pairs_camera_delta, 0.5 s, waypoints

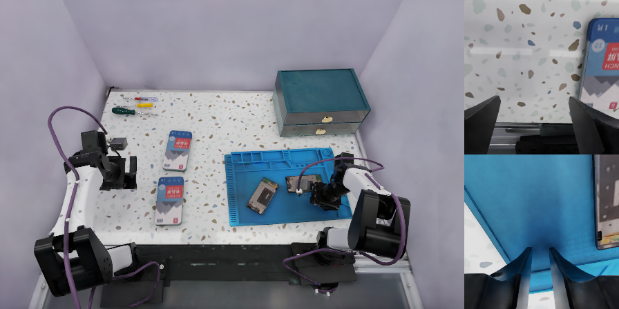R 335 185 995, -24 47 85, 17 -84 51, 22. L -363 103 896, -4 17 98, 100 -2 4, 80. Camera 957, 2 -52 -86

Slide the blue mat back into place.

R: position x=+13 y=+12 z=-5 rotation rx=-0.7 ry=+0.1 rz=-0.3 grip=+1 | L: position x=+0 y=+0 z=+0 grip=-1
